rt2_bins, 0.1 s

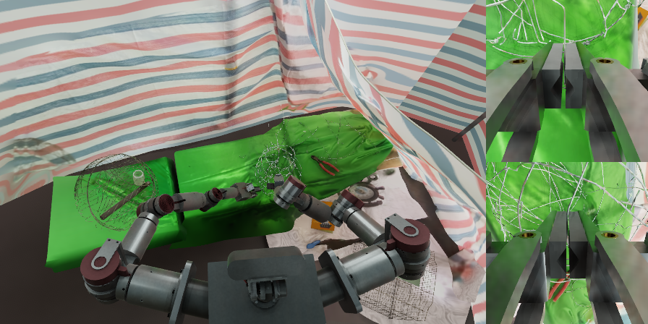R 447 -151 204, 60 -13 -79, 80 2 60, 2. L 467 -59 38, 32 -57 -75, -93 -35 -13, 2. Camera -84 47 1418, 46 -3 -89, -8 -100 -1

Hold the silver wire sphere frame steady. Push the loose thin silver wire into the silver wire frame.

0 128 128 128 128 128 128 255 129 124 127 128 128 128 255
